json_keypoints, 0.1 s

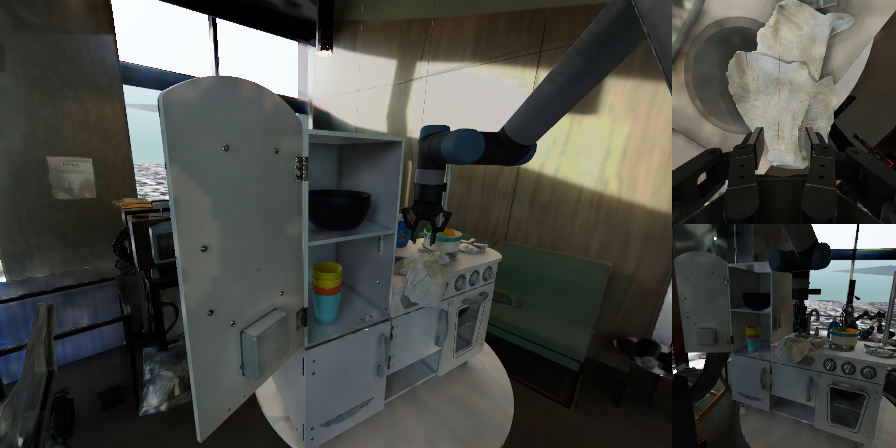R 591 -157 561, 0 0 -100, -86 -51 0, 37. Camera 150 491 776, 77 -59 -24, -60 -80 3
{"arm": {"points": [591.0, -157.1, 681.0, 615.4, -142.9, 560.9, 566.2, -171.9, 561.1]}}

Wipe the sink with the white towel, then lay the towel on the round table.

{"arm": {"points": [590.1, -156.7, 679.4, 614.4, -142.3, 559.3, 565.0, -171.3, 559.5]}}
